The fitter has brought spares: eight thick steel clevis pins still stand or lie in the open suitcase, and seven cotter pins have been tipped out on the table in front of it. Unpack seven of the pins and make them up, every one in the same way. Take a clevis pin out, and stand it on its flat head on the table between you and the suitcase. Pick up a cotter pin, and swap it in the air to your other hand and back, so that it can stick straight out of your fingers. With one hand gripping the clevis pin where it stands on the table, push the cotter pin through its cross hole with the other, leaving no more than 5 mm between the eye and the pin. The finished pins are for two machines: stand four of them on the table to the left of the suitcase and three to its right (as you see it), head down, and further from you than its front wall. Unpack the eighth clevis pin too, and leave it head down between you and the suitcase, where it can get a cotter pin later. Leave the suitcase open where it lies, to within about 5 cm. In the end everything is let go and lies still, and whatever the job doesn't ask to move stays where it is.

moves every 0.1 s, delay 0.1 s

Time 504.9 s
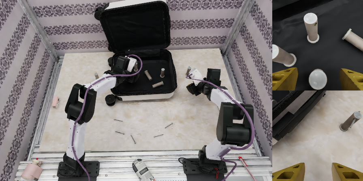C557 R567721400469570565579481558031 L483726426533570563589498455050

R486468462501471492500
R486466464502471492500 L500497501
R486467464502472493500 L500497501
R485469462502472493500 L500497501
R482474462501472493500 L500497501
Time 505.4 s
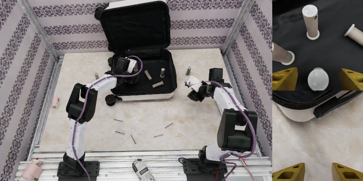C557 R563719386462580546554479581031 L483728426532571562589498455050

R479477464501472493500 L500497501
R476483466501472493500 L501497501
R473487468501472493500 L500497501
R475490470500474492500 L501497501500499500460
R476492472501475491500 L501497500500499500460
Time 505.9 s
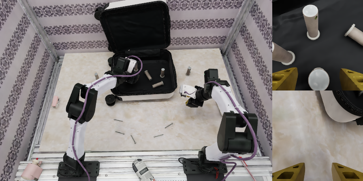C557 R556720374458587526521481596031 L482728426532571562590498455041

R477493474501476491500 L501497500500500500469
R478495474500476491500 L501497500500500500481
R480497473499477491500 L501497500500500500481
R480499473498477491500 L501497500500500500481
R480502473497477491500 L501497500
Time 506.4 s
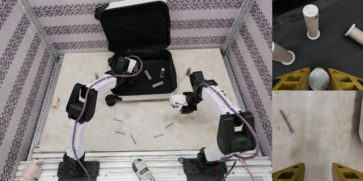C557 R546723364465593509487485598031 L482728426532572562590498456020

R481504473496478490500 L501497501
R482503475496479491500 L502497501
R484502477496481492500 L502497501
R491497485498488495500 L502497501
R494498488499491497500 L502497501
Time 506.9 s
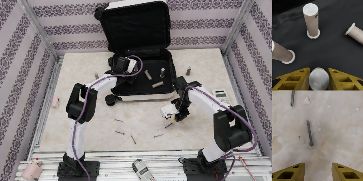C557 R537729355477597494457496590031 L482728426532572561590498456020

R495500489499492497500 L502497501
R495499491499494499500 L501498502
R496500491499495499500 L501497502
R497501493500497500500 L501498502
R497500493 L502498501
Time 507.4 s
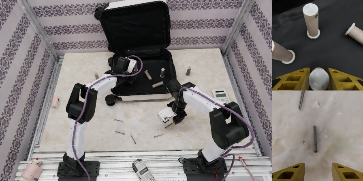C557 R535731352483598490449500586031 L482728426532572561590498456020

R498501494 L501498502
R499503494500499502500 L501498502
R499503494 L500498502
R499504494 L501498502
R498504495 L501498502
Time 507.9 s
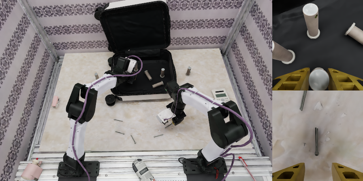C557 R535733352485598489448501585031 L482728426532572561590498456020

R498505495 L501498501
R498506495 L501498501
R498503496 L501498502
R498501496 L501498502
R498499496 L500498502
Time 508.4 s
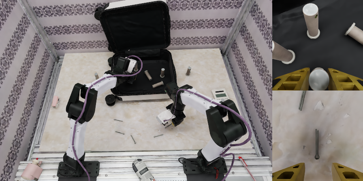C557 R535736352485598489447502585031 L482728426532572561590498456020

R499498495 L500498501
R499498495 L501498501
R499498495 L501498501
R499497496 L501498501
R497495498 L500498502
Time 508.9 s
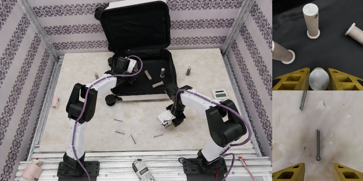C557 R535737351485598488447502585031 L482728426532572561590498456020

R497494499502500503500 L501498501
R497494500502500503500 L501498501
R497496500 L501498501
R497498500 L500498501
R498500499 L500498501
